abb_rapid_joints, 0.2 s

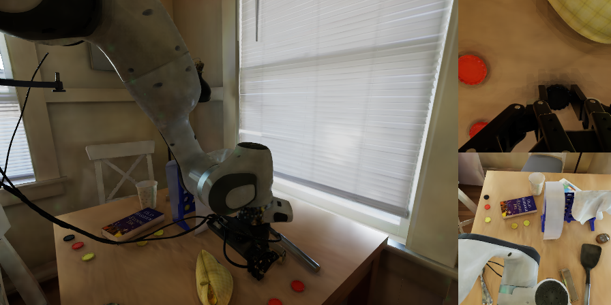R joints -33 43 13 -110 -14 157 -3, 593 -201 20, 8 2 -100, 12 99 3, 31. Camera 181 -517 461, 69 69 -23, 70 -71 -1
MoveAbsJ [-32.8,43.4,12.5,-110.4,-14.1,157.1,-3.4], vmax, fine, tool0;
g_MoveTo 30.6;

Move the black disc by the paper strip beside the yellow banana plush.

MoveAbsJ [-31.0,44.3,10.2,-109.7,-15.8,159.3,-2.3], vmax, fine, tool0;
g_MoveTo 0.0;
